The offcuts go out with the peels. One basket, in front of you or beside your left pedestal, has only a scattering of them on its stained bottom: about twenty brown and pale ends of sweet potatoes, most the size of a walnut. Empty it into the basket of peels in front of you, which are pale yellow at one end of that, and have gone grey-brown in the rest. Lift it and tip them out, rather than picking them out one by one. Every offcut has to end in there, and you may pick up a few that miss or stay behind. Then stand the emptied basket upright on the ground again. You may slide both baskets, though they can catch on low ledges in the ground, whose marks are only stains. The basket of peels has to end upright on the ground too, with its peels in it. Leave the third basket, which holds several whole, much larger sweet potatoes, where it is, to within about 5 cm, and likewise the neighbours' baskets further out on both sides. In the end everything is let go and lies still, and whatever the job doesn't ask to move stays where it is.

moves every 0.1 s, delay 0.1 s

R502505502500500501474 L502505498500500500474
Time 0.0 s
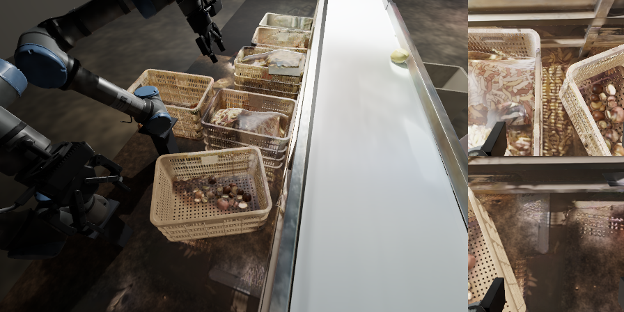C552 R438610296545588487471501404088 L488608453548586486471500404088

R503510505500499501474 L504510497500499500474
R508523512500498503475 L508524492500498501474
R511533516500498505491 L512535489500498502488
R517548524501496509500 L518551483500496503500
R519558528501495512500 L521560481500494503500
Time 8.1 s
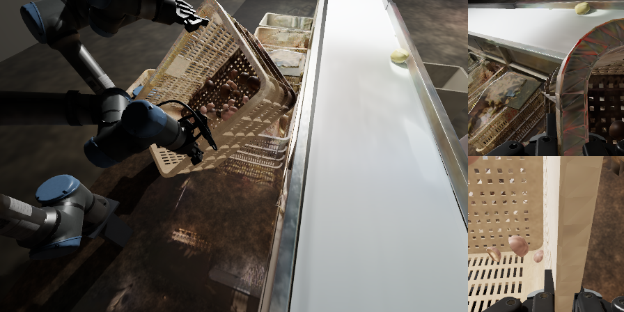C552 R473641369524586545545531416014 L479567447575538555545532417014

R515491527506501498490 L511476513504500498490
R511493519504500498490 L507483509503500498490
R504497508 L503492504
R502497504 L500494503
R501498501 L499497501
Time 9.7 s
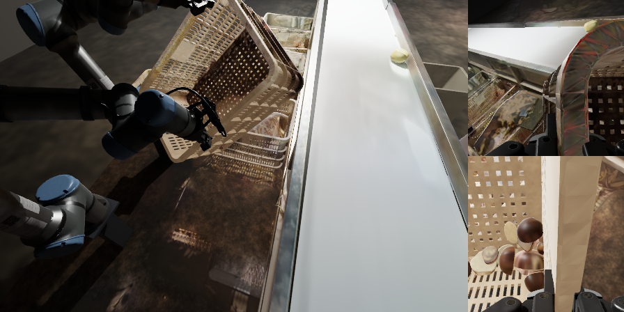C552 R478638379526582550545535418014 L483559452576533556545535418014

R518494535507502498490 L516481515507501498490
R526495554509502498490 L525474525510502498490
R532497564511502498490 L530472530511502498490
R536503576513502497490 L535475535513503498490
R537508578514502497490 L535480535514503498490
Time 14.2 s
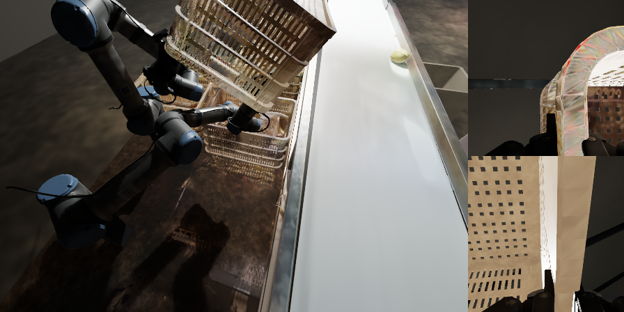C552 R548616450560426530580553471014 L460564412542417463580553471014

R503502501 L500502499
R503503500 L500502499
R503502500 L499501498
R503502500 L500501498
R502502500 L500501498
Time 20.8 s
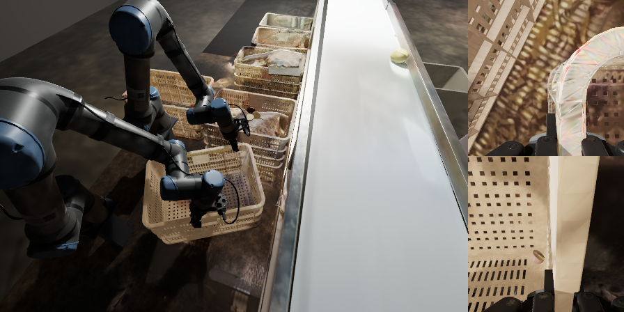C552 R455721333464593494517500401014 L505721430525597505518500402014

L495503497
L495503497
L495503497
L495503497
L495503497
L495503497
R500500501500499500540 L495504497499500502540
R500501501500499500540 L495504497499500502540
R500501501500500500540 L496505497499500501540
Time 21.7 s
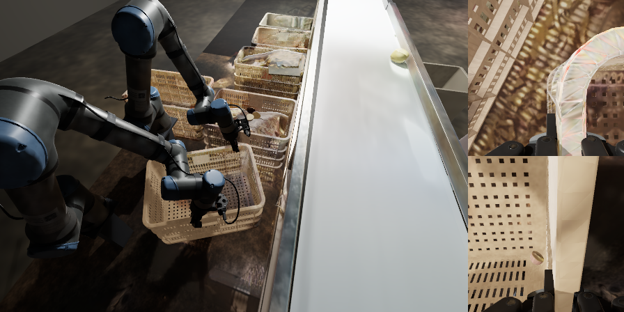C552 R455721334465593494518500402026 L504721429525597504518500402023

R499502499500500501540 L497504500500500501540
R499496499500500501532 L497498500500500501535
R499490499500500501519 L497491500500500501523
R499476500500500500506 L499477500500500500511
R500467500 L500469501
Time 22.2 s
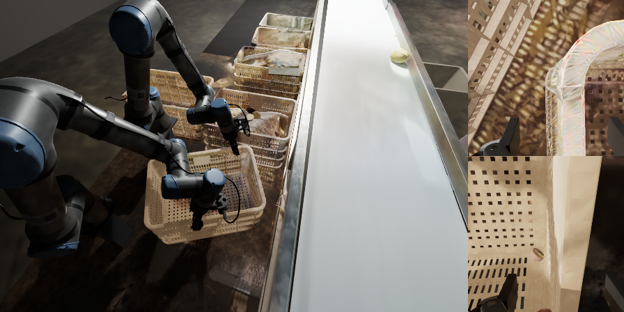C552 R455718334464593494517500402071 L504719429524597504518500402070

R502450503 L502453504
R503441506 L504444507
R507430513 L509434515
R509427517 L513433520
R515427526500502498500 L521437531501502502500
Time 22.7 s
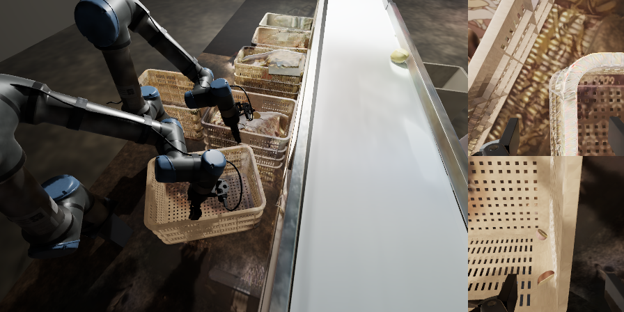C552 R458691338464593494518500402071 L507693434524597504518500402070

R518430531500504495500 L526442538502504504500
R523437539499507492500 L534451549503507506500
R524441542499509491500 L537457553504508507500
R526447546499510490500 L541466559504509508500
R527450546499510490500 L542472561505510509500
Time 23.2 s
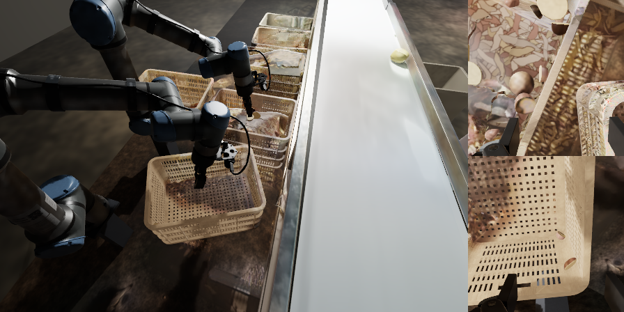C552 R468662355474597497506498400071 L523670455517598508508506400070

R528452546499510490500 L544475563505510509500
R528453544499511490500 L545475563505510509500
R528454545499511489500 L544475563504509508500
R528455547499510489500 L544475563504509508500
R529456551499509490500 L542475561504509508500
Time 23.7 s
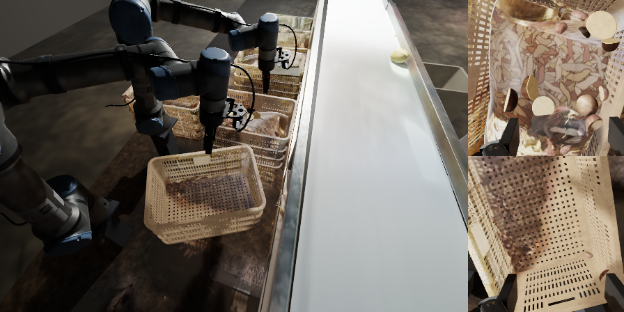C552 R481640376491600498489497401071 L544657484507599513491514401070

R530458553499509491500 L542474561504509508500
R531461558499508492500 L539474559504508507500
R531464561499508493500 L537474558504507507500
R531468566499507494500 L534475554503506506500
R531470569499506494500 L532475553502506506500
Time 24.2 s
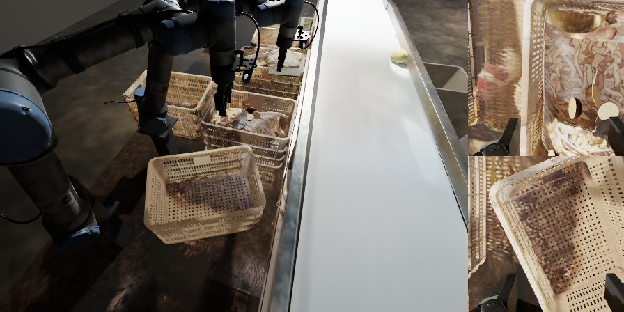C552 R495622403504600498475499403071 L562643511498598520477519405070

R530476569499504495500 L527477547501504504500
R528479567499504496500 L524478543501504504500
R523486555500503497500 L518484532501502503500
R518490544 L513488525501502502500
R511496527 L507495515
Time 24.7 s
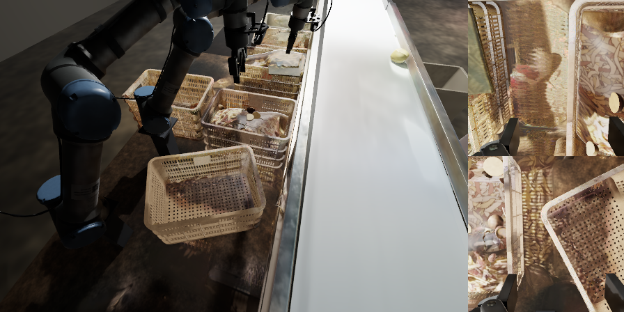C552 R507613430510599498470501405071 L573633529495597523471520406070

R507497518 L504497510
R502500507 L501501504
R501501503 L500502501
R500502499 L499504500
L500504500
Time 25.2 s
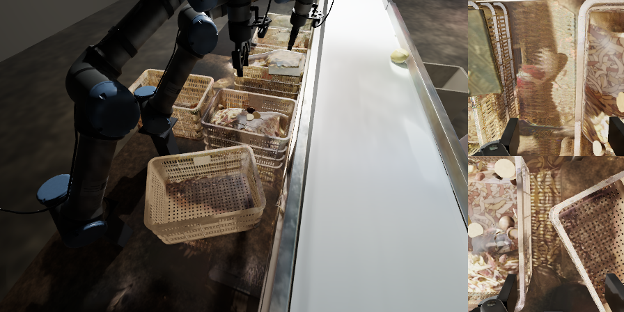C552 R509612435510600498470501405071 L574632531495597523471521407070

L500504500
L500503500
hold
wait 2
R498501496499500500491 L499501498500500501491
R497502492499500500491 L498503496500500500491
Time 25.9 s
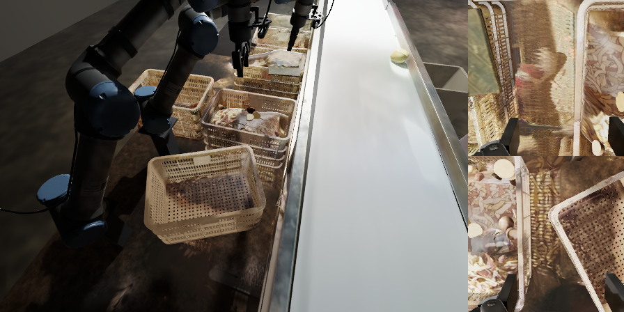C552 R509612435510599497470500405070 L574633531495597522471520407070

R492505479500500500492 L494507489500500500492
R489507469 L491511483499499499500
R483513451501499502500 L485515472499498498500
R479517442500497503500 L481519466499497497500
R475523433500496505500 L475524457499497496500
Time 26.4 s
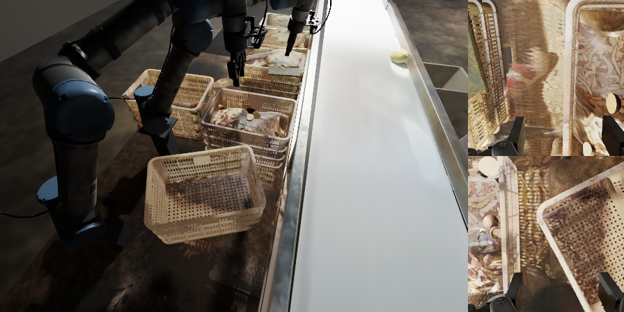C552 R503617418508600497472499404062 L569639522495598521473519406062

R473526432500496505500 L473524454498497495500
R473531433501495506500 L469526449498496494500
R472534435501494506500 L467526448497495494500
R473537440501493507500 L464528444497494493500
R473540443501493507500 L463527443497493492500
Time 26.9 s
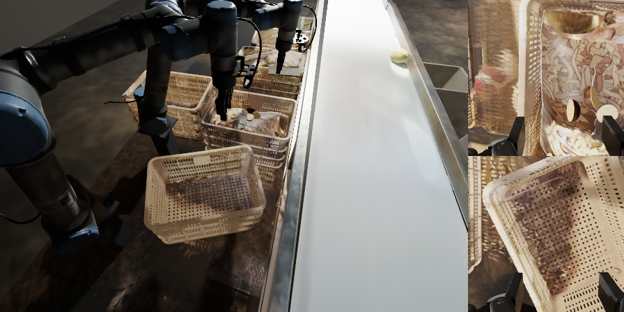C552 R490631388499600498480498402062 L555652500502599517481517403062

R473542448501493508500 L460526441497493491500
R473544451501492509500 L459526441496493491500
R474546455500491510500 L458526440496492491500
R475547456500491510500 L458526439496492490500
R475547456501491510500 L458526439496491490500
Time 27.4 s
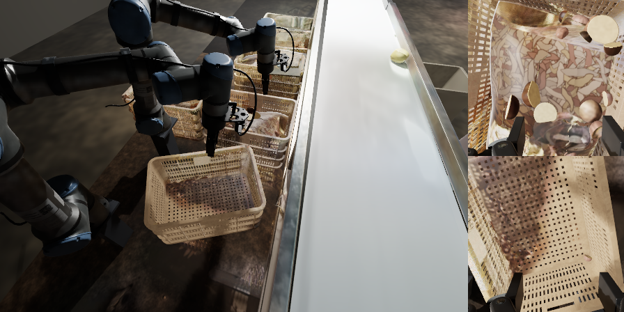C552 R478652366485599497494496400062 L536664473514598513495513401062

R474547456501491511500 L457527439495492490500
R474548455501490511500 L458528440495491490500
R475548456501490511500 L458529441495491489500
R476552455501490511500 L461533444496491489500
R476554456501491511500 L462537446496491490500
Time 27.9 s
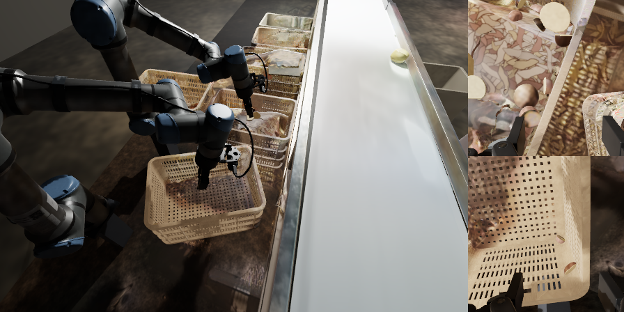C552 R466673346469595495510498401062 L517678446529595508511505401062

R480556463500492509500 L469542456496493492500
R484556469500493508500 L474545464497494493500
R490550481500496504500 L484543479498497496500
R494543487 L490538486
R497529495 L496527495
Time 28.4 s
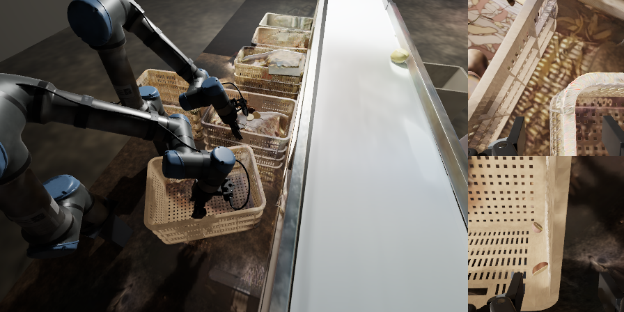C552 R459696334460591492519500402062 L507696432537592507519500402062

R499520497 L497519497
R500509500 L499508500
R500504500 L499503500
hold
hold
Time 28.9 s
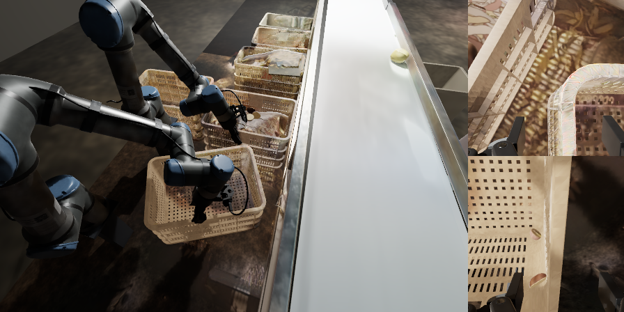C552 R459701333460591492519500402062 L507701431537593507519500402062

R497501503498501500482
R494502506497502500482
R488504513492504499483
R484506517488506498500
R476510521482509496500
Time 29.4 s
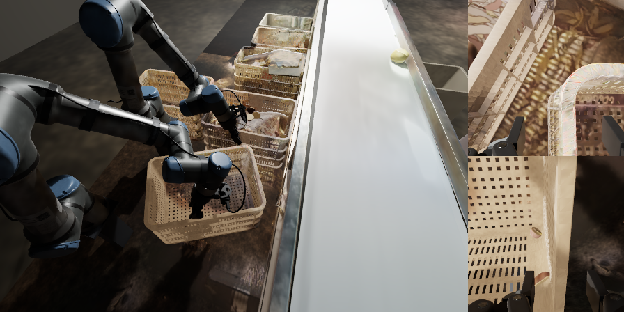C552 R455702337460591486515491401044 L507701431537593507519500402062

R473513522479511495500
R470516521476513494500
R470517520475513495500
R468519516474514495500
R468521514473514495500
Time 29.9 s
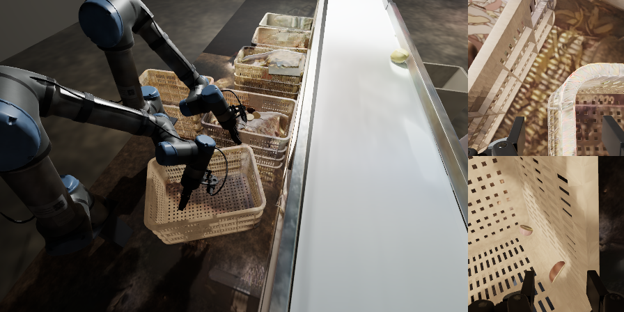C552 R442709346462584461494456411044 L507701431537593507519500402062

R467523510472514494500
R467525508472514495500
R467526501474513495500
R468527497476513495500
R473524491482509496500
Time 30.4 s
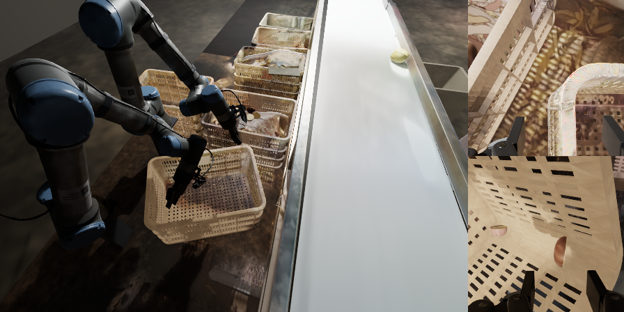C552 R427720348457566438472425440044 L507701431537593507519500402062

R478522489486507498500
R486515489493503499500
R491511492497502500500
R496505496
R499502498
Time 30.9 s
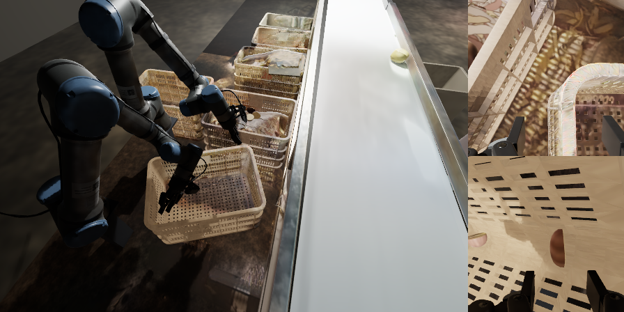C552 R421727344455559433467419451044 L507701431537593507519500402062

hold
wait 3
R498504494500500500491
R496508489500500500492
R493513483500500500492
R492515481
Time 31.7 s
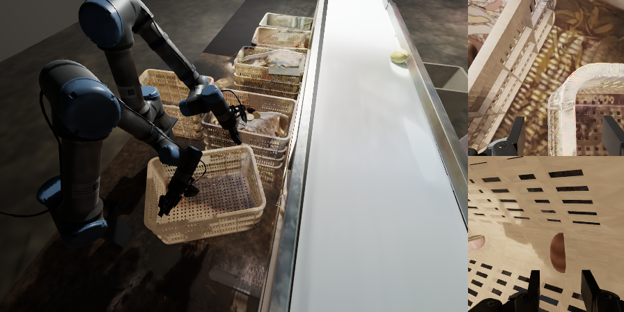C552 R420729341454559433467419451035 L507701431537593507519500402062

R491514482
R491513484
R493509489
R495507491
R498504496
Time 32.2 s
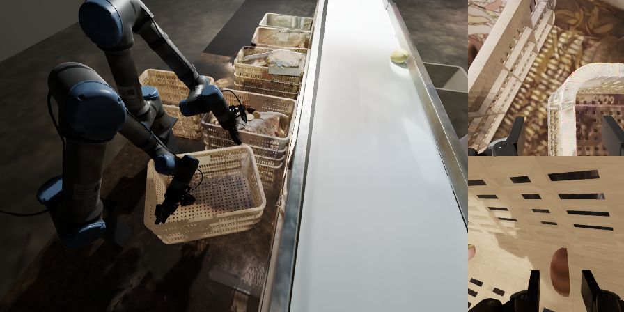C552 R416734334454559433467419451035 L507701431537593507519500402062

R498503497
R499502499500500500465
R499501499500500500465
R500500500500500500466
R500500500500500500483
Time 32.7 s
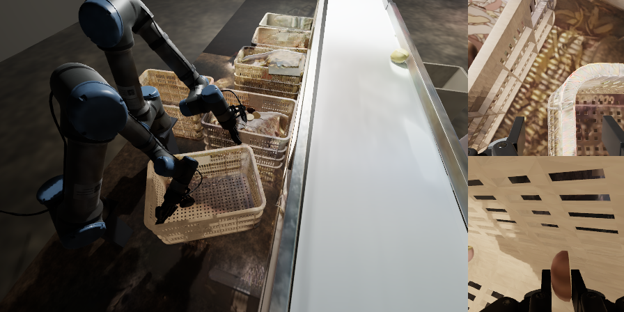C552 R416735334454559433467419451014 L507701431537593507519500402062

R500500500500500500486
R500500500500500500486
R500500500500500500486
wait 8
R501498502
R503497503
R506493508
R508491512
R510487516
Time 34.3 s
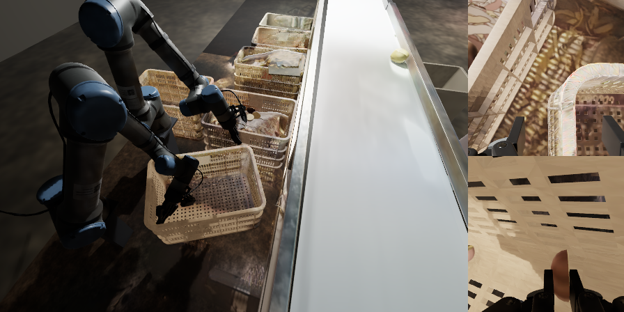C552 R417733336454559433467419451014 L507701431537593507519500402062

R511485518
R512484519
R512485518
R507491511
R503497506
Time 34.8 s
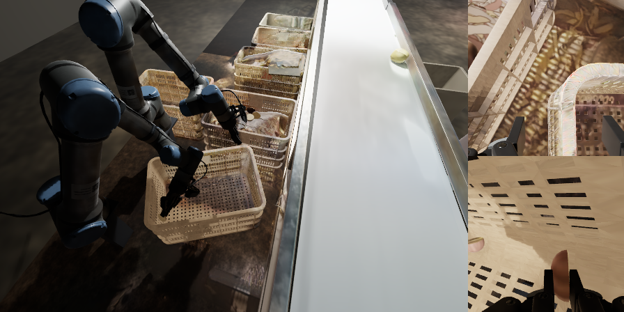C552 R422727343454559433467419451014 L507701431537593507519500402062

hold
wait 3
R504496502501500499490 L501495501
R507491502 L501490501
R517479506505500497490 L502477504500502501500
R524471509508500495490 L503468506499502502500
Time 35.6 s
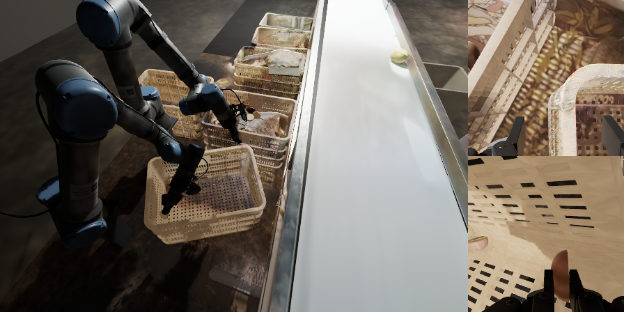C552 R424724344455560434466420450014 L507698431537593507519500402062

R538459518514499492490 L506454513498504502500
R545454523517499491490 L507449518497504502500
R554452530521499489490 L509446525497505503500
R555455534522500488490 L510448527497505504500
R558459539524499486490 L512450532497506504500
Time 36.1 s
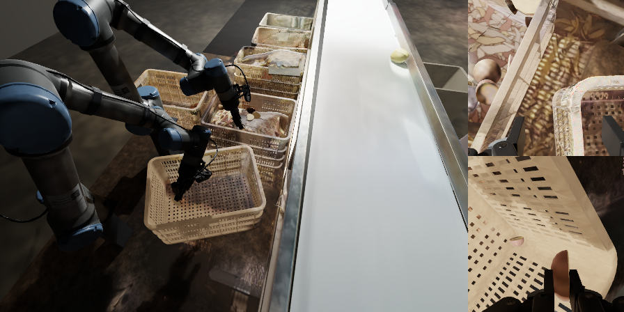C552 R445705355466582454456443430014 L510676440532595501512497401062

R557462542524499486490 L512452534497506503500
R558467546524499486490 L513456537497506504500
R558470548524500487490 L513457538497506504500
R557474552524500487490 L514460541497507504500
R556478553523499488490 L514461543496507504500
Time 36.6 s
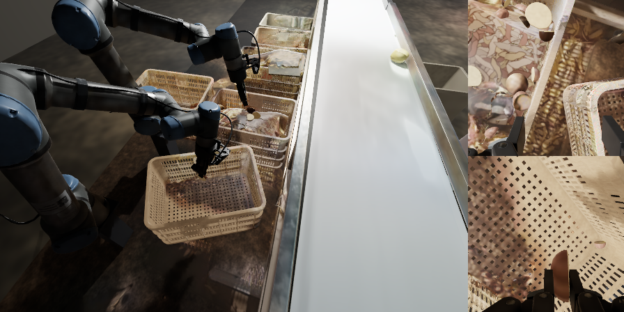C552 R471690376487598489449483416014 L515656456526596493502492400062

R555482558522499488490 L515464545496507504500
R554485559521499489490 L515465545496507505500
R551489562519500490490 L515468545497507505500
R551491562517500491490 L515469546497507505500
R549495564514500492490 L514472546496507504500
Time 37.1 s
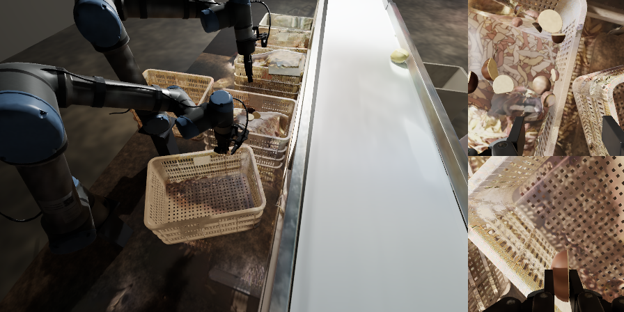C552 R495683403504598520450520416014 L522640477517597485492487401062

R548496566511499493490 L514473546496507504500
R545499568506499496490 L514474545496506504500
R544500569 L514476545497506504500
R541503569 L513478545497506504500
R540505569 L513480545497506504500
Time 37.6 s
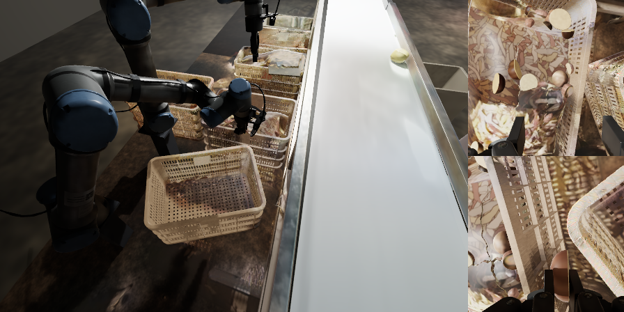C552 R516682434510595530452531418014 L528629497509597478483480404062

R538511569 L513482545497506504500
R537515570 L513483544497506504500
R534525567 L513485544497506504500
R532532565 L513486544497505504500
R526545555 L512491541497505504500
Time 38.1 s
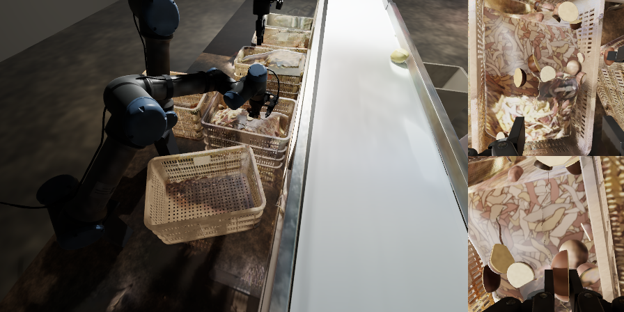C552 R533690465510595530452531418014 L533621517501596473475474407062

R522550547 L511493538498504503500
R514553532 L509496530498503502500
R510550524 L507497525499502501500
R505542513 L505499517499502501500
R504535510 L504501514
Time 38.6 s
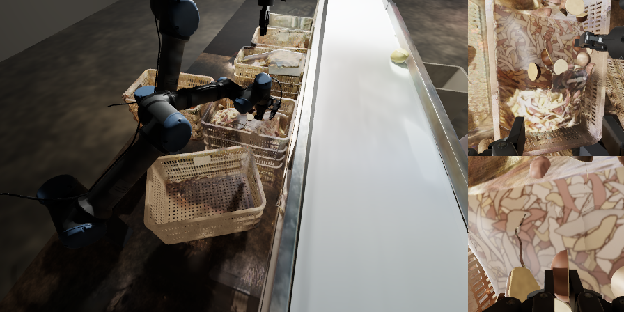C552 R540712481510595530452531418014 L537618530496596471472471409062

R502523505 L503501508
R501516504 L502501506
R500507501500500500526 L501501503
R500503500500500500526 L500501502
R500501500500500500526
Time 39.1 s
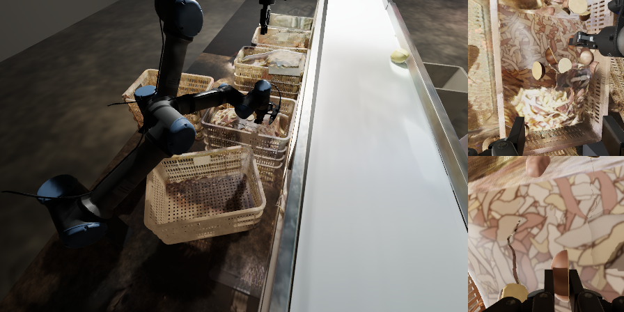C552 R540719482510595530452531418025 L538618532496596471471471409062

R500501500500500500515
hold
hold
hold
hold
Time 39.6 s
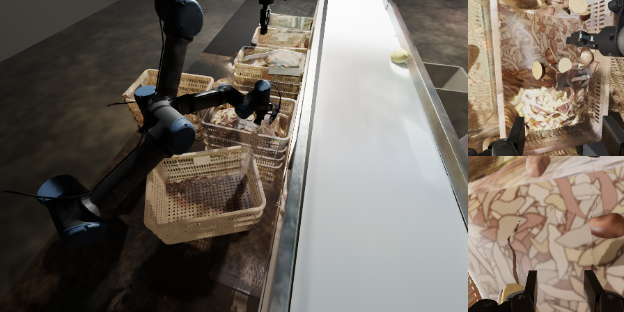C552 R540719482510595530452531418040 L538618532496596471471471409062

hold
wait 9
R500494498500500500522 L500500498
R500488497500500500522 L500500495
R498471493500500500521 L499500487
R497456489500500500508 L497499480501499499500
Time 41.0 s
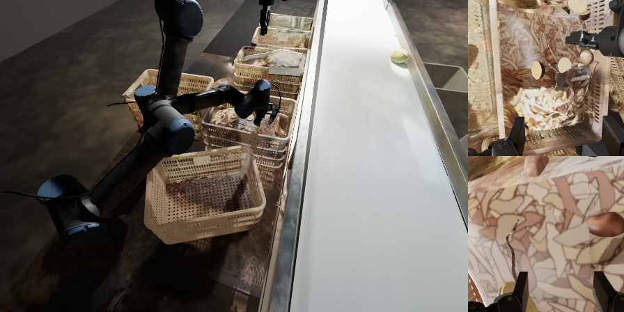C552 R540716481509595530452531418061 L538619531496595470471470409062

R491442476 L494502467502497498500
R487435466 L493504458502496497500
R480439451499497502500 L490508447503495496500
R476446443499495503500 L488510444503494496500
R470462434498492504500 L485515441504493496500
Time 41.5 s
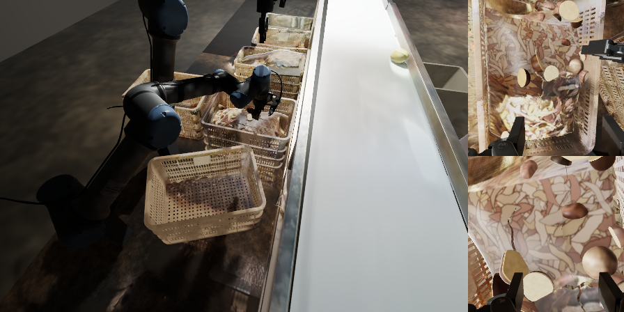C552 R533691465506596529454528416061 L534623512501597474476475406062

R467469430498492504500 L484517442503493496500
R465480428497490504500 L483520442504493495500
R465484427497490505500 L483520443504493495500
R463490427496489505500 L482523443504493494500
R462491427496489506500 L482524444504493495500
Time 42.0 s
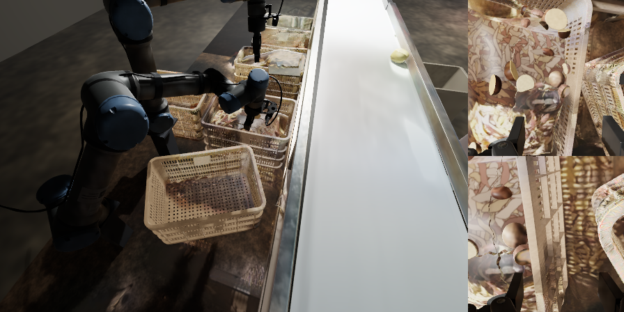C552 R516683433495597524465521409061 L527632486511597480485482403062

R460493428496488506500 L481527445504492494500
R461494428497488506500 L481528446504492495500
R460495429497488506500 L480531447504492494500
R459496429496488507500 L480532448504492495500
R458497429495487507500 L481535451505491494500
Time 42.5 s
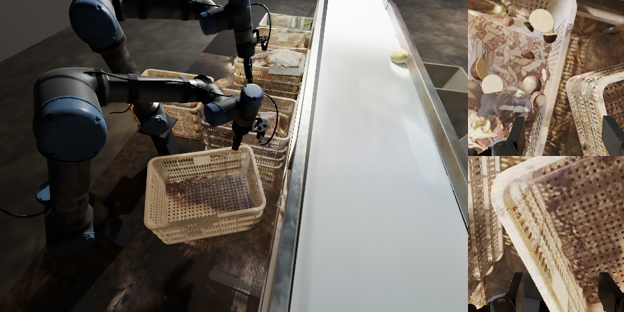C552 R498681400481597516482513402061 L518647461521597488496489401062

R458499428495486507500 L481536453505491494500
R458501428496486507500 L483538456504492494500
R457502428496487507500 L483539458504492495500
R458503428496488506500 L486542464504493495500
R458505428496488506500 L487544467504492495500
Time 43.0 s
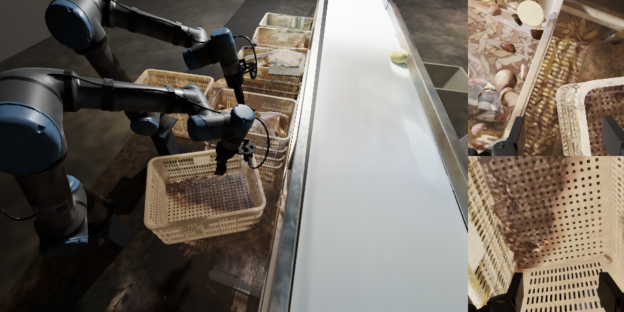C552 R478683368468595504502504400061 L510664442530595499509496400062

R459510429496488506500 L489549472503493495500
R459515430496488506500 L490552474503493495500
R465523438497491504500 L493556481503495496500
R471529446498494503500 L495556485502496497500
R481532464499497501500 L497550492
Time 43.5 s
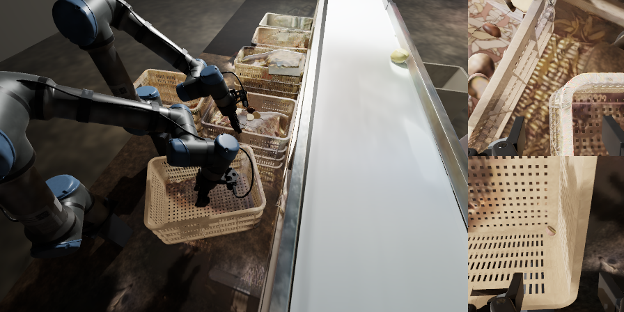C552 R461691339460591493518500402061 L506688432537593506518500402062

R488531475 L498542495
R495524488 L499528498
R498517493 L500519498
R499507498 L500507499
R499503498 L500503499
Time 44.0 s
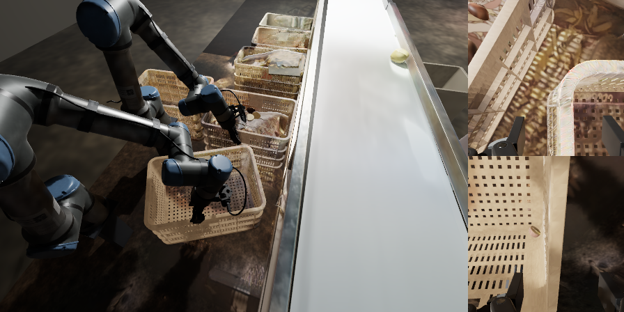C552 R458701332460591492519500402061 L506702430537593507519500402062

hold
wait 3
R501506500 L500506500
R501513500 L500514500
R500527500 L500527500
R499534500 L500534500
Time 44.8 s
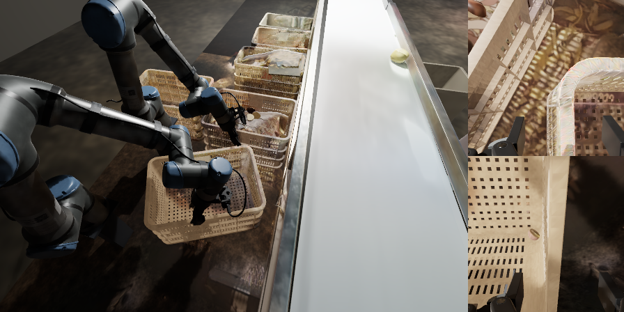C552 R458705332460591492519500402061 L506706430537593507519500402062

R499539500500500501487 L500539500500500501487
R500539500500500501487 L500539500500500501487
R500534500500500501475 L500533500500500500474
R499527500500500500487 L499527500500500500485
R499517500500500500477 L499517500500500500476
